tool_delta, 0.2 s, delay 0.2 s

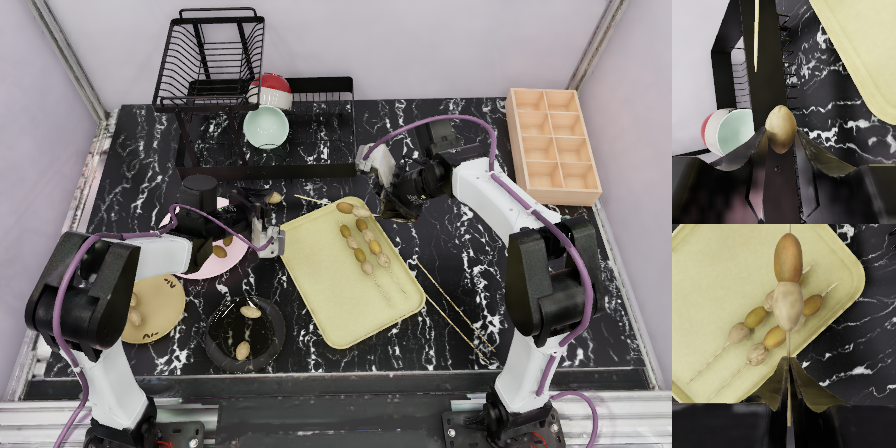R 85 827 538, -66 73 18, 26 -1 97, 1. L -145 851 589, 74 38 55, -10 87 -48, 22. Camera 956, -1 85 53, 100 1 0

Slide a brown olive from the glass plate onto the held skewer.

R500500500500500500499 L513483508505511509498
